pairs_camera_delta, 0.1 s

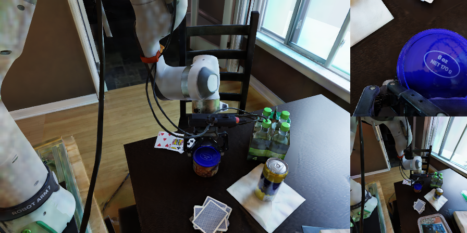R 103 155 742, 3 98 18, -100 3 1, 85. Camera 623, -3 -76 -65

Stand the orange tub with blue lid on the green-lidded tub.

position x=+3 y=-1 z=+4 rotation rx=+0.0 ry=+0.2 rz=+0.1 grip=-15
